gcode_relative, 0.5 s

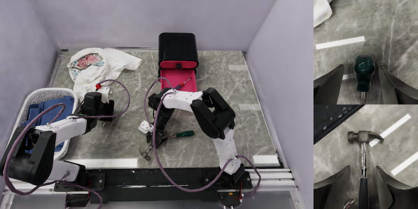R 159 7 26, -71 45 -54, 59 80 -10, 46. L 317 233 31, 70 -12 -70, -17 -99 -1, 61. Camera -124 9 860, 50 -3 -86, -2 -100 2

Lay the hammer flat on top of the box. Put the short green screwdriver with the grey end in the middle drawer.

T1 G91 G1 X-0.4 Y0.5 Z-4.0 A0.1 B0.0 C-0.1 S33.1
T2 G91 G1 X-0.3 Y0.0 Z-4.3 A0.2 B0.0 C0.2 S52.9
